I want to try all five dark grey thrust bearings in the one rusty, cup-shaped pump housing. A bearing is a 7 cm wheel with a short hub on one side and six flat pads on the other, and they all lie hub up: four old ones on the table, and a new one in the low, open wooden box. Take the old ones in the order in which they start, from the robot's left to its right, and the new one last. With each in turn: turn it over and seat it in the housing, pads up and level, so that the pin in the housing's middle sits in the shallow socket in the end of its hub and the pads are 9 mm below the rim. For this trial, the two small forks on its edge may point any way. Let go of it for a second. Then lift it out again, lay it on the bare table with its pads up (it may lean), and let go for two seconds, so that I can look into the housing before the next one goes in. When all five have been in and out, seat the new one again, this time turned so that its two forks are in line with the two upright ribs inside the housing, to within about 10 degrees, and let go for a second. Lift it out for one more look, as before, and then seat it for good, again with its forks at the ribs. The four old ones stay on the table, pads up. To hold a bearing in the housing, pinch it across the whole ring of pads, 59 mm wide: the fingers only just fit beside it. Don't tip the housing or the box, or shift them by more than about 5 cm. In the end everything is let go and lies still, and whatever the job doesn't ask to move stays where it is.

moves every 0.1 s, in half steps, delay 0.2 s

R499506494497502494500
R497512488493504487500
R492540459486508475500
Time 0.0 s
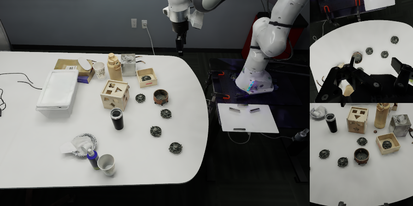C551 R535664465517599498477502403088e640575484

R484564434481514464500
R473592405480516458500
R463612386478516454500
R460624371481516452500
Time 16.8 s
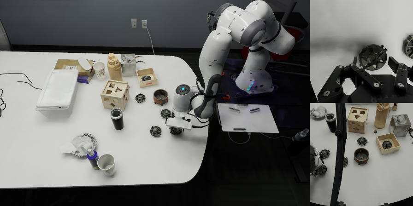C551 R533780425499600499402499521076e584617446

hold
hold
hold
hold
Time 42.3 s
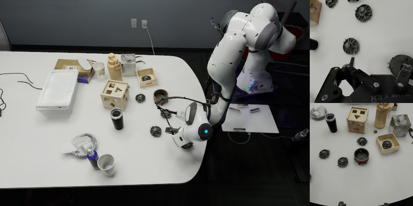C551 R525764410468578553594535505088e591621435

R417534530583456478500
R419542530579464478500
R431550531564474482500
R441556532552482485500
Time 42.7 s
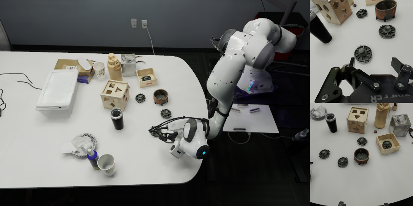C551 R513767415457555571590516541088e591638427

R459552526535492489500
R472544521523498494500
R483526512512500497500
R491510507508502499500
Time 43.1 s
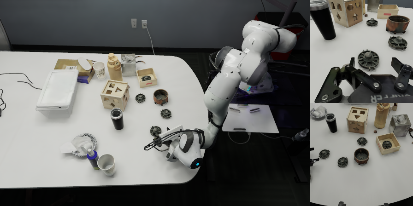C551 R506775419453543577586502551088e591653424

R497500506506504499500
R501496506504504498500
R503496508504506498500
R507498511504506496500
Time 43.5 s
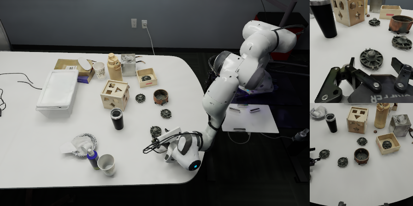C551 R504776419452542577586502552088e591658424

R507502511504504496500
R507506507
R508506505
R506504503
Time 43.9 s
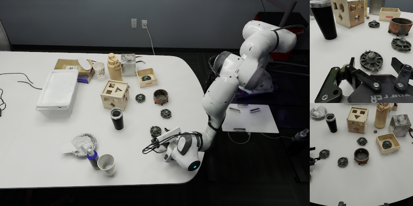C551 R504775420453540579586500551088e591659424

R506502501
R504502500
hold
hold
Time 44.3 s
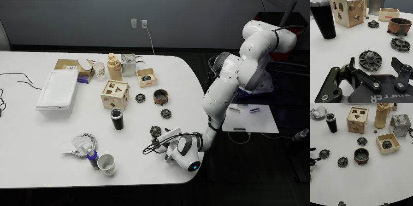C551 R505776420453540579586500551088e591659424

hold
hold
hold
hold
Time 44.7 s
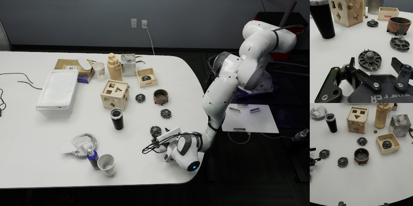C551 R505776420454540579587499550088e590659425

hold
R497504506
R493510509
R484526524
R474540536
R468546543
R462546540
R465534531
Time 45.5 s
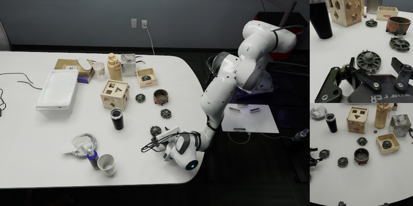C551 R504779425457541580588498548088e589661426

R468524519498494504500
R473514505498492504500
R478508498500492504500
R480506494500492504500
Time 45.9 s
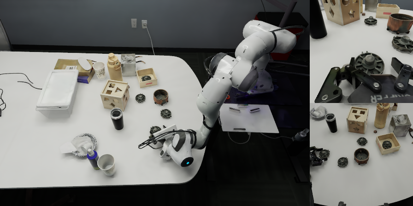C551 R502783430458541581588498547088e587664428

R482506494500492504500
R482506496500492504500
R484508496500492504500
R486506497500494502500
R490504497
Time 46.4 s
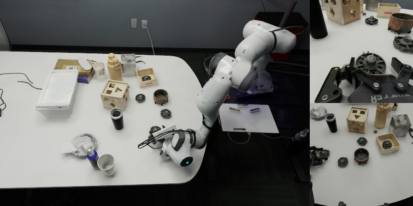C551 R501783429457541580588499548088e587664428

R494502497
R496500498
hold
hold
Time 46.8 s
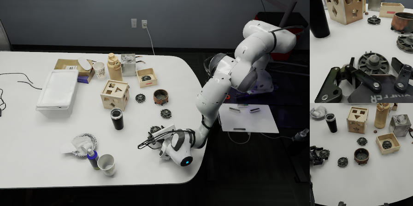C551 R499784429455541579587499550088e587665428

hold
hold
R502498500500500502460
R502498500500500502460
R502498500500500500460
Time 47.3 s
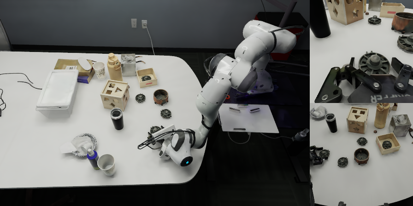C551 R499784429455541579587499550085e587665428

R502500502500500500460
R502500502500500500460
R504500502500500500460
R504500502500500500460
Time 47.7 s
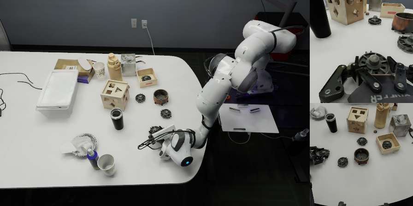C551 R499784429455541579587499550070e587665428

hold
hold
hold
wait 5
R502486502495504506490
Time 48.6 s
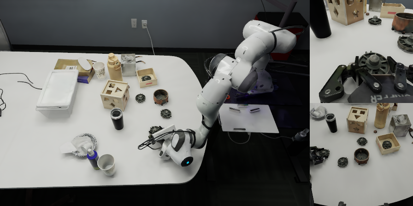C551 R499784429454541579586500550070e588665428

R502470502493506511490
R502440504481518530490
R497408506469526545490
R493388509455540570490
R490378515443550587490
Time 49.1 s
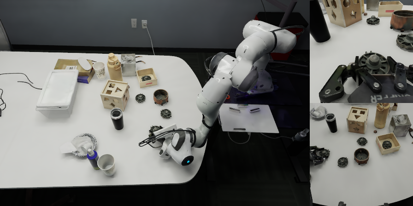C551 R499781429454541579588514544070e588660428

R494392521434560600490
R497412528429566606490
R499434530427570609490
R499450530427572611490
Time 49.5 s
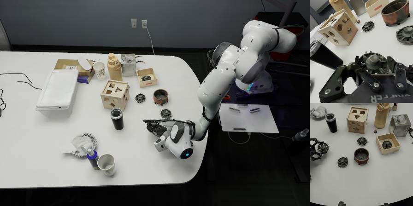C551 R496768432454544577576564509070e588648427

R495464530426572613490
R491472525426574613490
R490480523426576613490
R488486523426576613490
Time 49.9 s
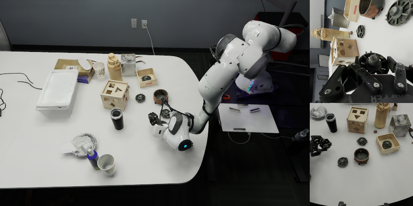C551 R495764437455547576524588459070e590641427

R486496521426576613490
R484504519429578612490
R484522515433574604490
R483538510440568597490
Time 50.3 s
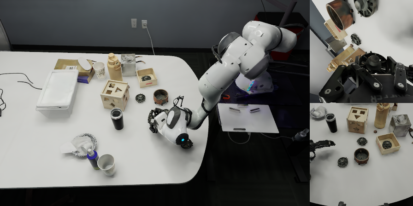C551 R493765442457551575455560433070e591641426

R483554504452554578490
R484564498464544561490e495568493
R483556490478528542490e492564497
R480546482487518527490
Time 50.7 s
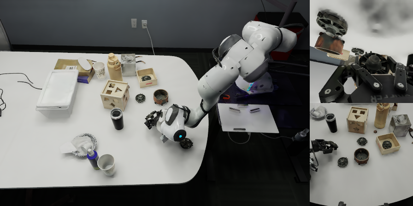C551 R494772446458554573418514444070e591645425

R476530480492508515490
R476516480495504508490
R478506480
R478502482
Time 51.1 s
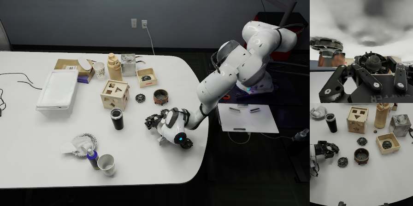C551 R494778446457553574414501450070e591650425

R479506484
R479514486
R481516488
R485518488
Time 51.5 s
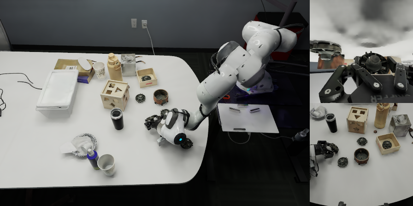C551 R493778446457553573413499450070e591651425

R487514489502500498518
R487508489502500498518
R487504489502500498518
R489500489500500498518
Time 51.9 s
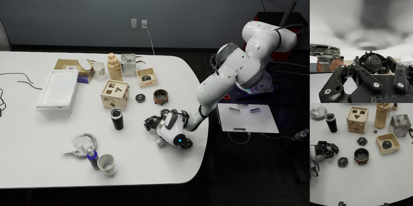C551 R492780446457553573414499450070e590653425

R491500489500500498509
R495502493
R498504496
R500506498
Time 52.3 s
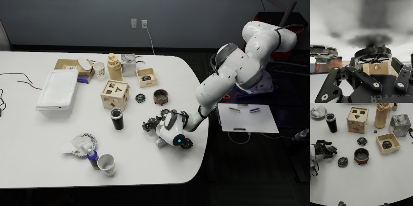C551 R491780444456553573414498450088e590654425

R502506498
R502506498
R502502498
R502500500
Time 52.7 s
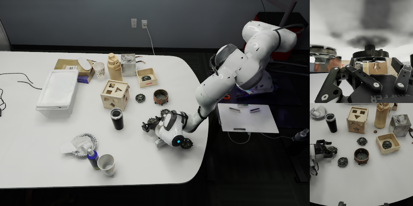C551 R491780444457553573414500450088e590654425

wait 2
R502490500494500495500
R502482498487500491500
R505468494468500481500
R509458491451500471500
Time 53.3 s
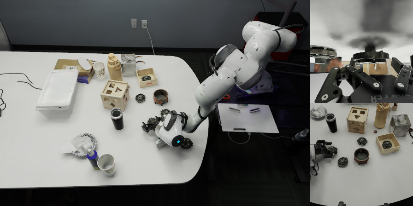C551 R490781444458553573414500450088e588652427

R515454487432500461500
R525452486420502454500
R534458483414502451500
R540464478410500451500
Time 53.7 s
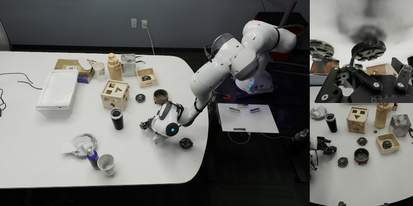C551 R488778442468576556413501450088e582642437

R545474474414498453488
R545480472418498458488
R541488474429498465491
R537492473440498472500
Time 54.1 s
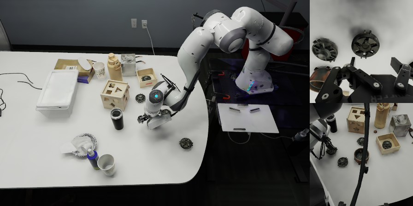C551 R490774440492598518413502451076e572629462

R535498475458498480500
R535504475470498483500
R534510477483498488500
R530514481493498493500
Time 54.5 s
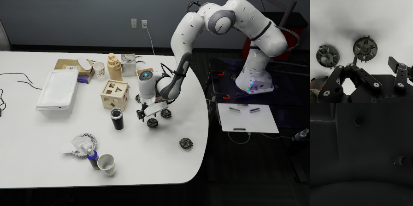C551 R491772439503600493413499451076e568628480

R525514488
R523514492
R521512494
R520512498
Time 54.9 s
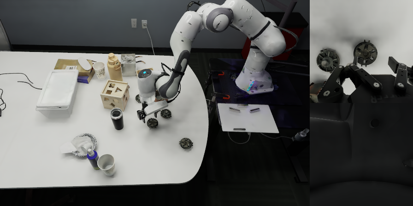C551 R493772437506599487414499450076e567629484

R518510498
R514506499
R508502499
hold
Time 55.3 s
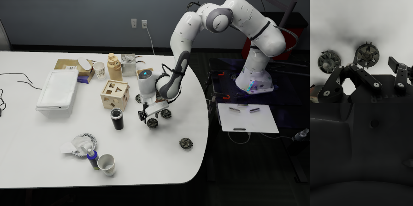C551 R495773436507599487414500450076e567629483

hold
R498498504
R497498506
R496496504
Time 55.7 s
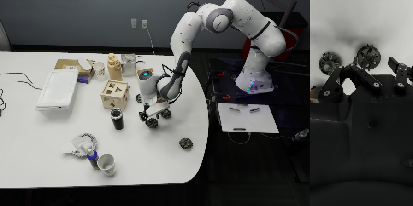C551 R496773436508599487414500449076e567629483

R498496502
R498496500
R500496500
hold
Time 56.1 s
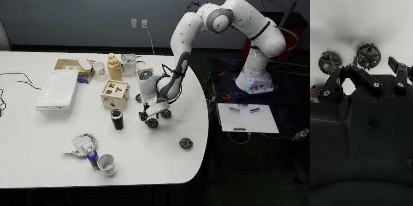C551 R495773436507599488414500450076e567629483

hold
hold
hold
hold
